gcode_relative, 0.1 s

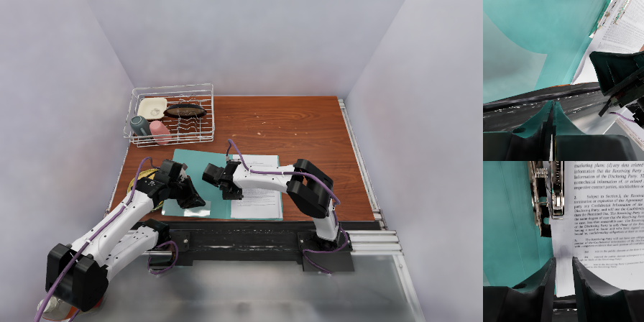R 174 40 32, 29 -3 -96, -1 -100 3, 18. L 134 160 85, 21 -47 -85, 37 -77 52, 0. Camera -110 11 854, 48 0 -88, 0 -100 0

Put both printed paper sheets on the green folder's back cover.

T1 G91 G1 X5.8 Y8.2 Z11.7 A2.1 B-1.0 C2.0 S16.8
